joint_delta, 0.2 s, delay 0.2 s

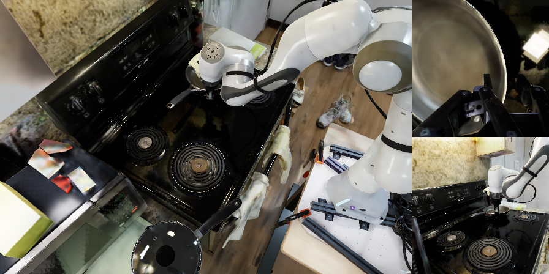R joints -2 21 0 -112 -35 143 -6, 667 -76 106, 22 -36 -91, -48 77 -42, 35. Camera 312 557 882, 27 -46 -85, -86 -51 0

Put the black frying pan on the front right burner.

R499516496509494509506501
